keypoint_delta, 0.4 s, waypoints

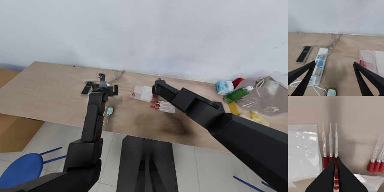R 114 624 376, 3 99 10, 99 -2 -14, 5. L -247 446 335, -9 54 84, 99 13 2, 99. Base. Camera 643, -1 87 50, 100 1 0

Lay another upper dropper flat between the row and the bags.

R500500501484501501514500496 L500500500500500500500500500 B500500500
